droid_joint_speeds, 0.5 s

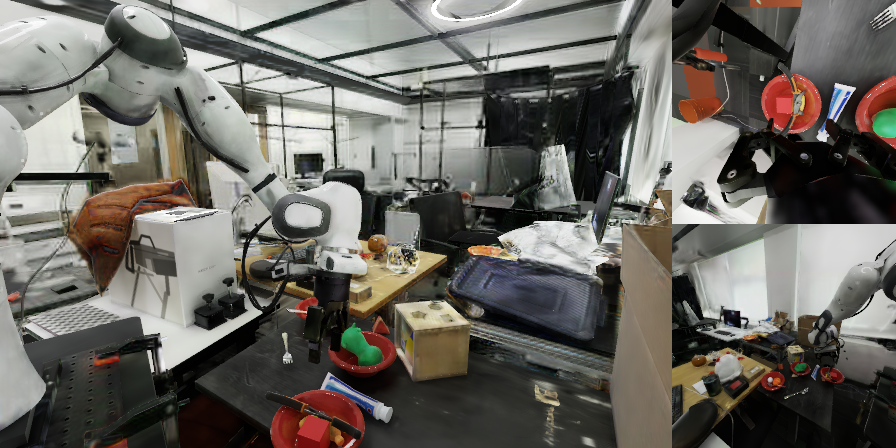R joints 45 56 -47 -118 42 134 31, 482 -80 156, -28 -16 -95, 84 44 -32, 88. Camera 163 -560 547, 58 79 -21, 80 -60 -2

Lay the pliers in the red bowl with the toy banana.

[-0.01, -0.01, 0.02, 0.00, -0.02, 0.02, 0.01, 0.01]
